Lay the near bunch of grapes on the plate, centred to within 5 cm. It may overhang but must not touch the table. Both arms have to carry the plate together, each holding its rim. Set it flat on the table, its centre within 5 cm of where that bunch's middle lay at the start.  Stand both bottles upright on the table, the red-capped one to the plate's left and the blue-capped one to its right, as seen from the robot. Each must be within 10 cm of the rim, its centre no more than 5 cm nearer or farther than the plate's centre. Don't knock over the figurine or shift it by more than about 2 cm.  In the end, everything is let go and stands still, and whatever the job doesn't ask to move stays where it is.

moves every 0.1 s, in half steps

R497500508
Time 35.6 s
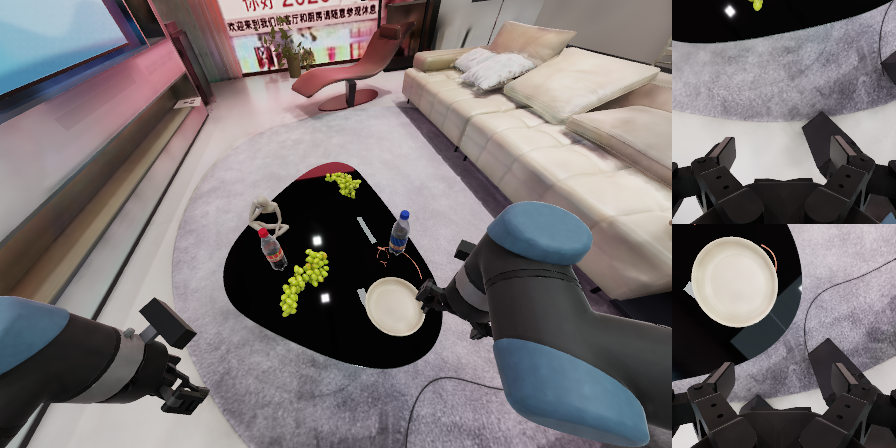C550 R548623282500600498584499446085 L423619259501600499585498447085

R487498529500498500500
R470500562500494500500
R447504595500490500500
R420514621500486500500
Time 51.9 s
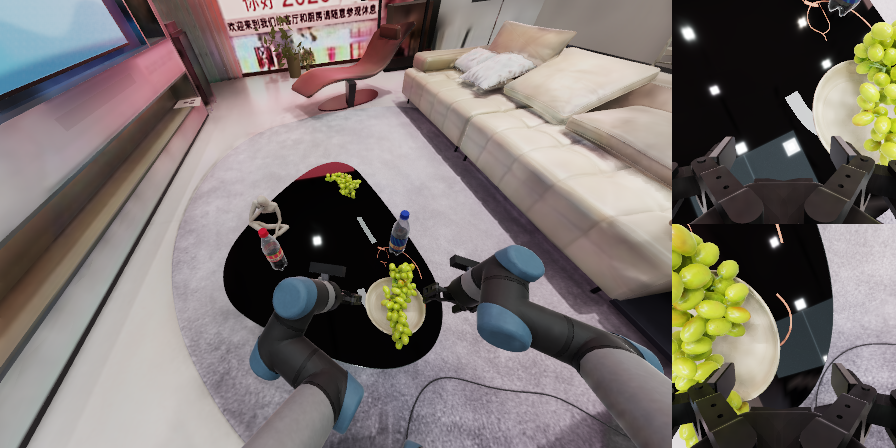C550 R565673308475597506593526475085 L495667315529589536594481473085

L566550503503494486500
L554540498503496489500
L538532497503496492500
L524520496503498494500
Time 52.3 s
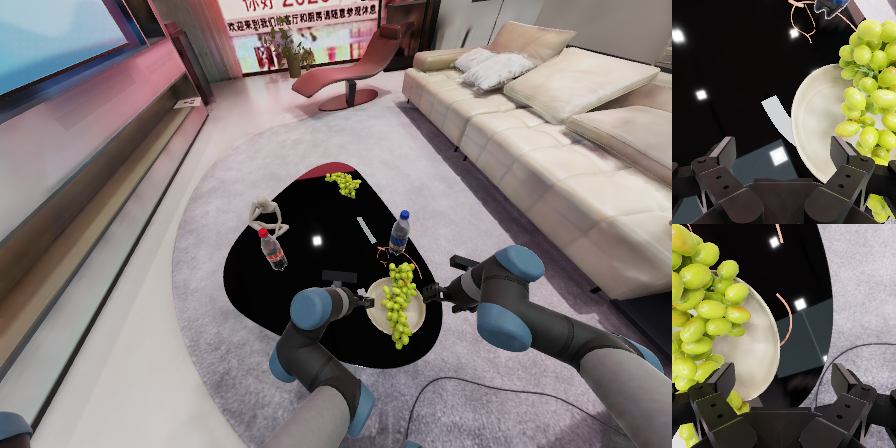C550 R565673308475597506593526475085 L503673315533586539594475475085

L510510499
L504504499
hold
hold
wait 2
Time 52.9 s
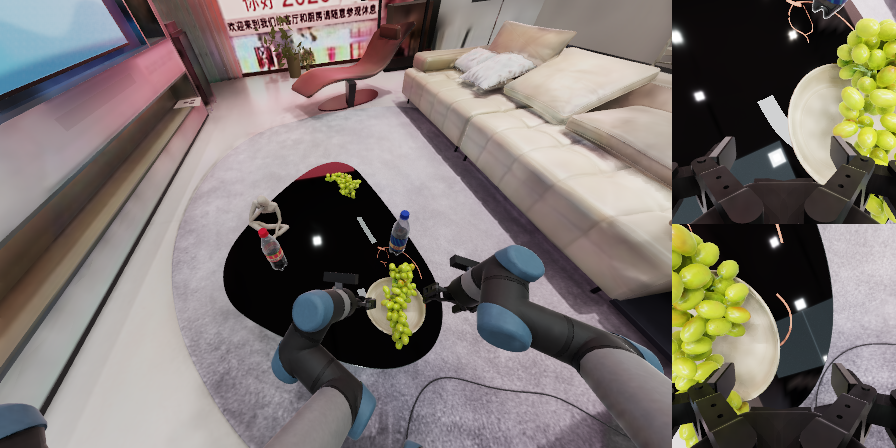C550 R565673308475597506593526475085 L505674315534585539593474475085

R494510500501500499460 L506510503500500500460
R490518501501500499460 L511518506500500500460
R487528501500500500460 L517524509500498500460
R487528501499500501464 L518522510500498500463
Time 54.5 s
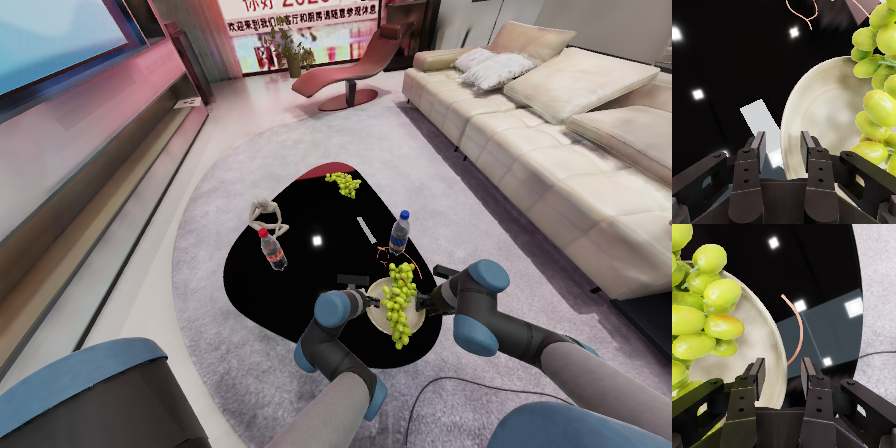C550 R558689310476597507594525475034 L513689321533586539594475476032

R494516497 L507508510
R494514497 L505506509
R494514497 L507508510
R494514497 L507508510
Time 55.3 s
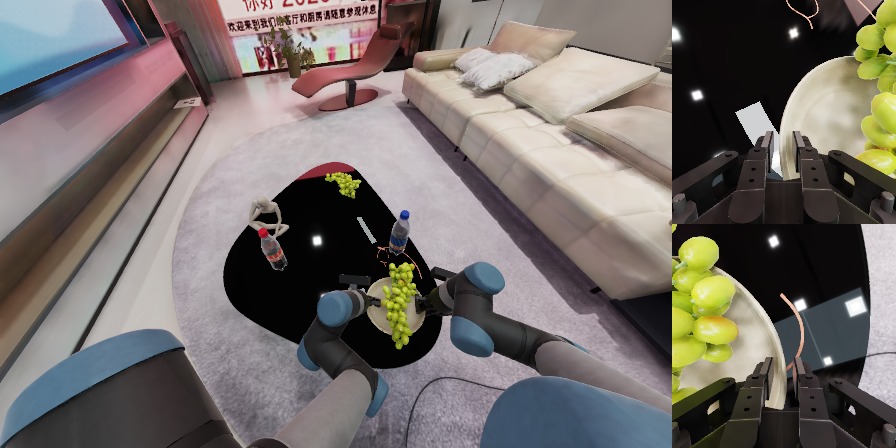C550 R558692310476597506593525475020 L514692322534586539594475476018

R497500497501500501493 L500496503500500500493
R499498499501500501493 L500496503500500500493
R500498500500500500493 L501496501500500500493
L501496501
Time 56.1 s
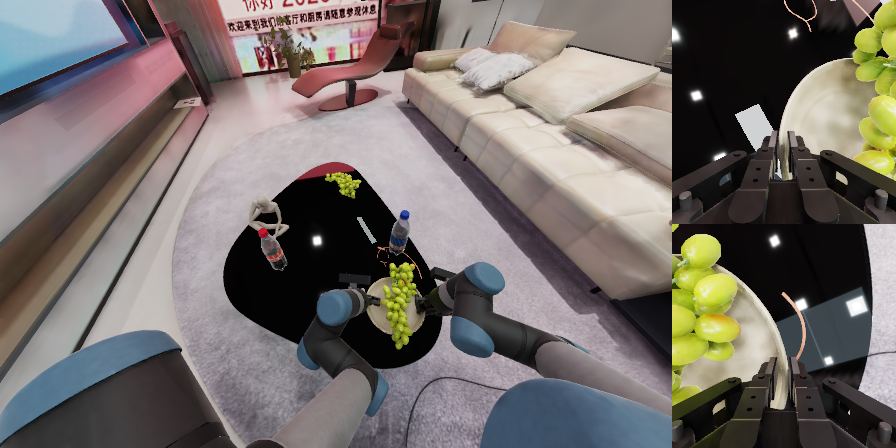C550 R557692310475597506593526475012 L514691322534586539593474475008

R500498500500500500488 L500500500500500500492
R500498500500500500490 L500498500500500500492
R500494500500500500490 L500494500
R500490500500500500490 L500490500
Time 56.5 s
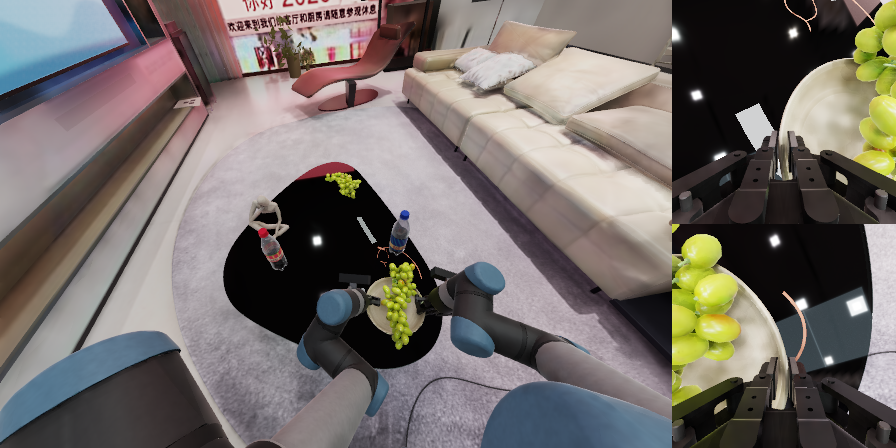C550 R557691310475597506593526475010 L514691322534586539593474475008

R501484501 L500484500
R501478501 L501480501
R501472501 L501472501
R501470501 L501470501
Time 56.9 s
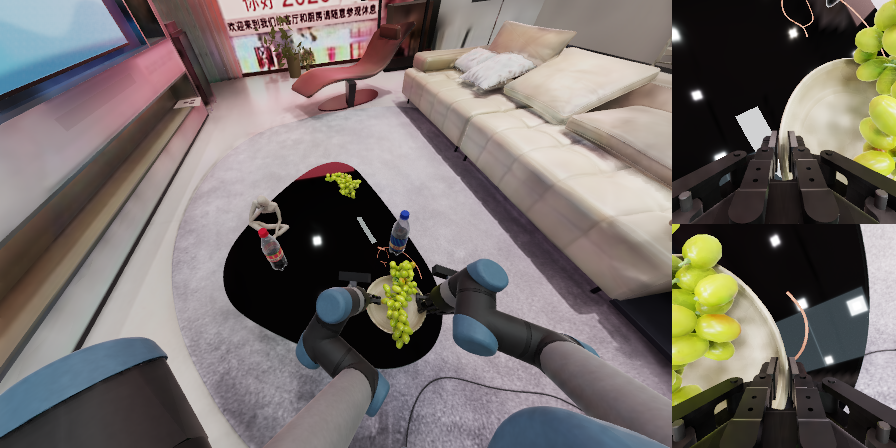C550 R557687310475597506593526475010 L514687322534586539593474475008

R501480501 L500478500
R501490501 L501490501
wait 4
R490496504 L489496503
R479494507 L477494505
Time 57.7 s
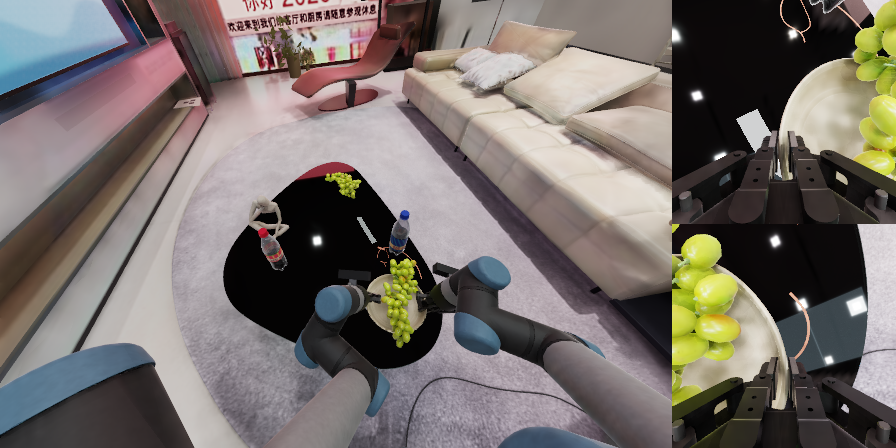C550 R557685310475597506593526475010 L514685322534586539593474475008

R469492508 L467492509
R466494508 L466494508
R466494508 L466494508
R466494508 L465494506
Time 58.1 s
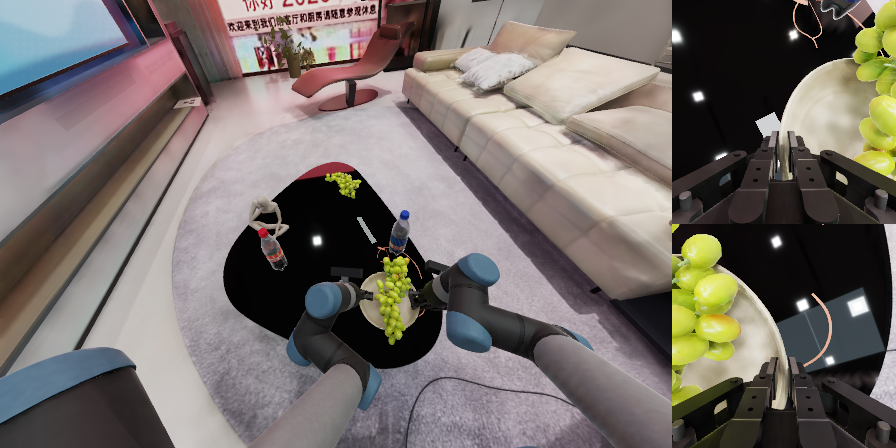C550 R551684312475597506593526475010 L508683324534586539593474475008

R467494506 L466494508
R467494506 L467494506
R467496506 L467494506
R467496506 L466494505
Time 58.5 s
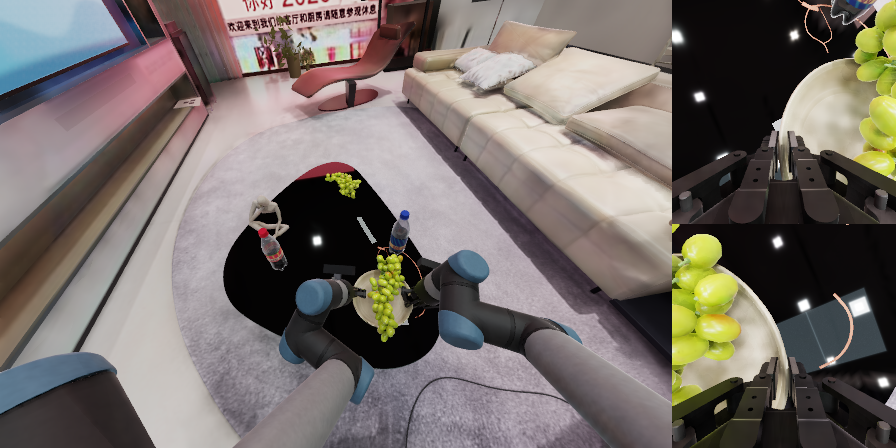C550 R546683313475597507593526475010 L503682326534585539593474475008

R466496508 L466494505
R466496508 L466494505
R466496508 L465496506
R467496506 L466496505
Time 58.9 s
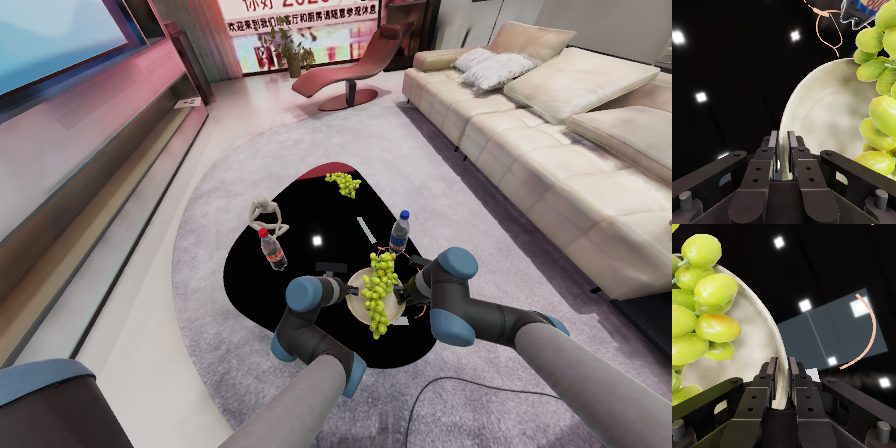C550 R540681315475597507593526475010 L497681327534585539593474475008

R467500506 L466498505
R466502505 L465500504
R465504506 L463504505
R465504506 L463502505
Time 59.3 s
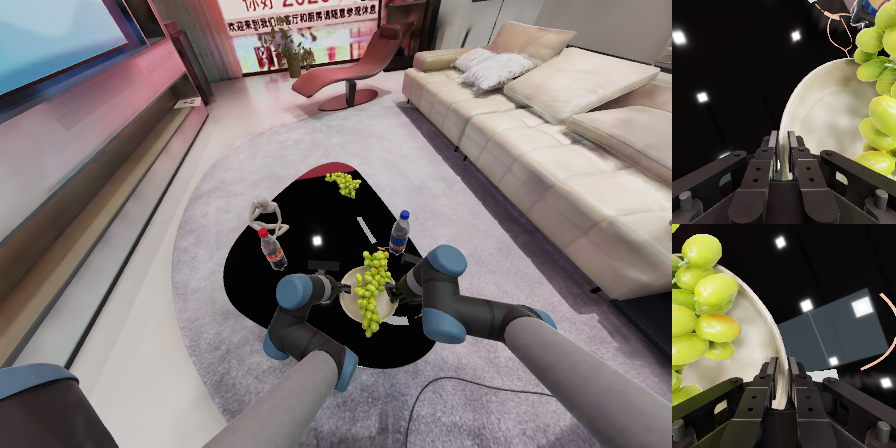C550 R535681316475597507593526475010 L492680328534585539593474475008

R466504508 L465502506
R466504508 L465502506
R466504508 L465504506
R470504506 L469504505
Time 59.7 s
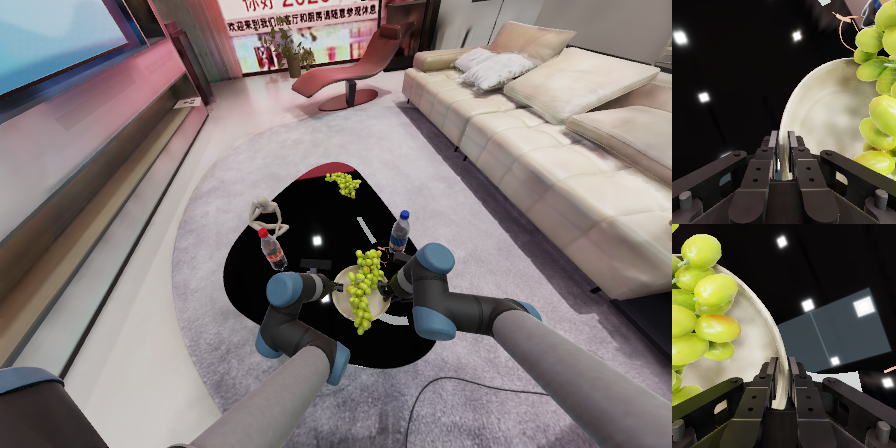C550 R528681318475597507593526475010 L485680330534585539593474475008

R470504506 L469502505
R469504505 L469502505
R466504508 L465502506
R466504508 L466502508
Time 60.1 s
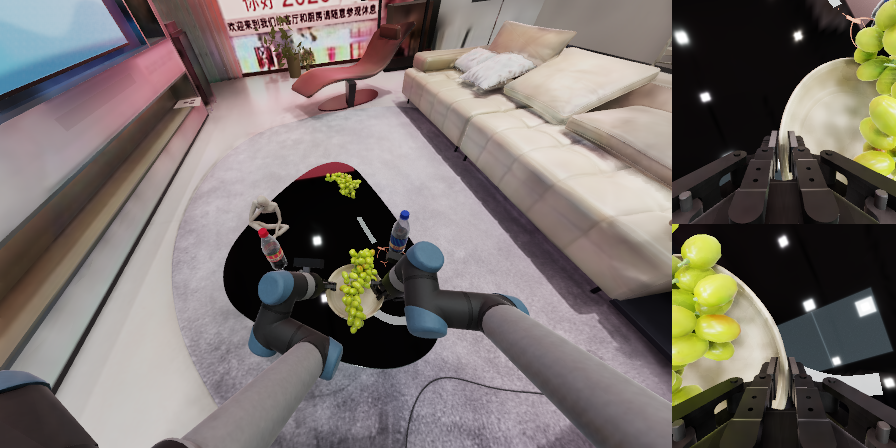C550 R524681319475597506593526475010 L481680331534586539593474475008

R467504509 L466502508
R467504506 L466502508
R467504506 L466502508
R470504506 L470504506
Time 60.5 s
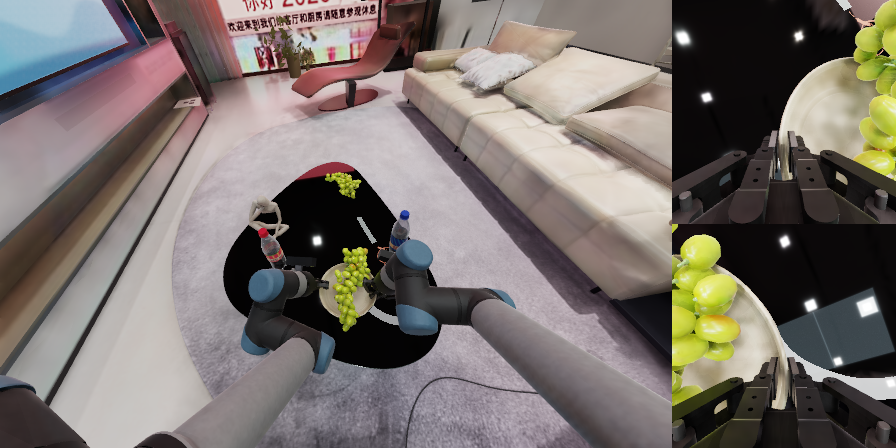C550 R517681320475597507593526475010 L474680333534585539593474475008

R472506508 L472504508
R470506506 L469504508
R467504506 L467504509
R466504508 L466504508
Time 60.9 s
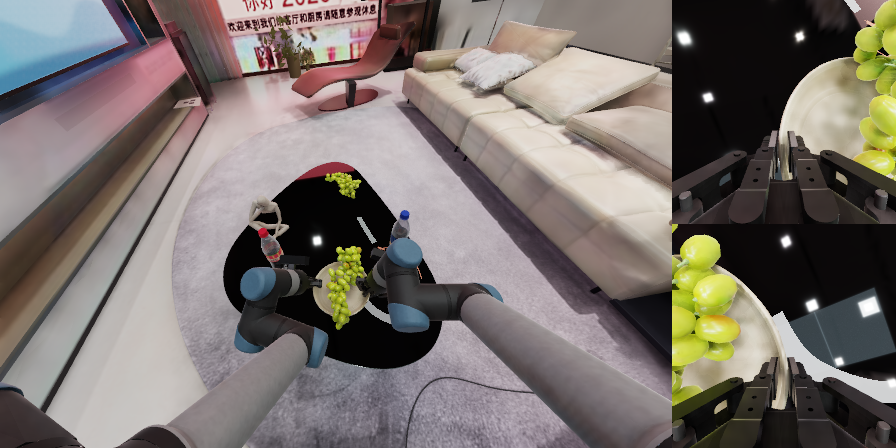C550 R512681322475597507593526475010 L469680334534585539593474475008

R467506506 L467504509
R466506508 L466504508
R467504506 L467504509
R470504506 L470504506
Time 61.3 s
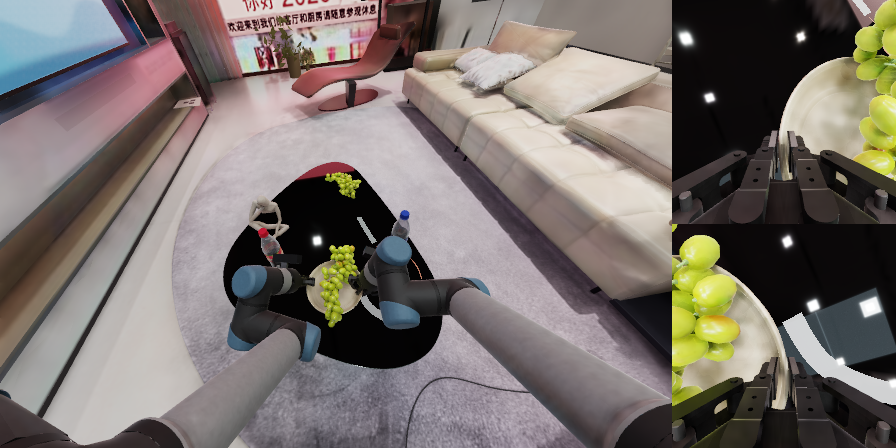C550 R506680324475597507593526475010 L463680336534585539593474475008

R472506505 L472504508
R469506505 L469504508
R467506506 L467504509
R469506505 L469504508
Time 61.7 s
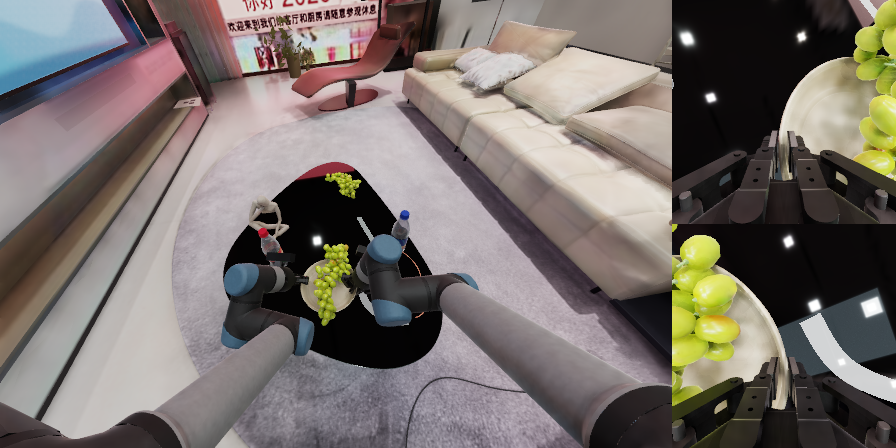C550 R502680325475597507593526475010 L458680337534585539593474475008

R469508505 L469506508
R469508505 L469506508
R467510506 L467508509
R467510506 L467508509
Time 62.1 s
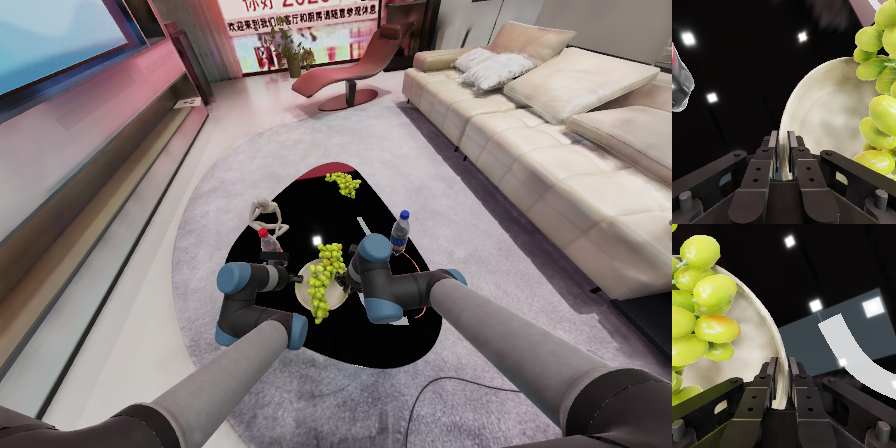C550 R496681326475597507593526475010 L452681339534585539593474475008

R467512506 L466510508
R467512506 L467510506
R467514506 L467512506
R467514506 L467512509
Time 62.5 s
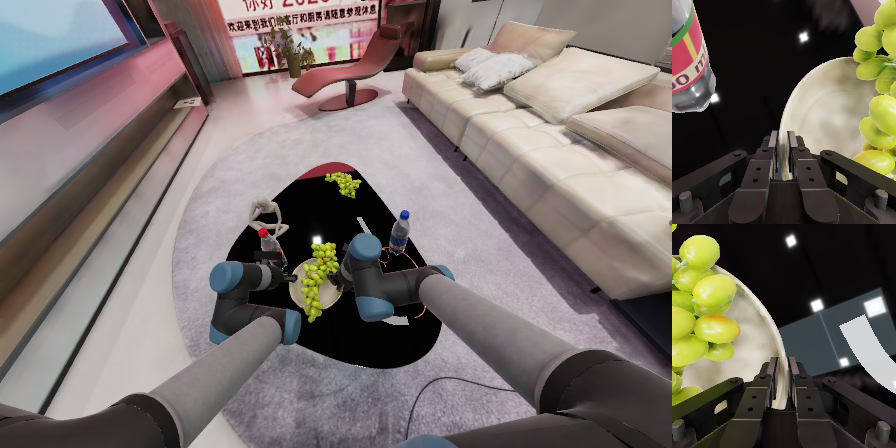C550 R490682328475597507593526475010 L447682340534585539593474475008

R467514506 L467512509
R470512506 L469510508
R469512505 L470510506
R469512505 L469510508
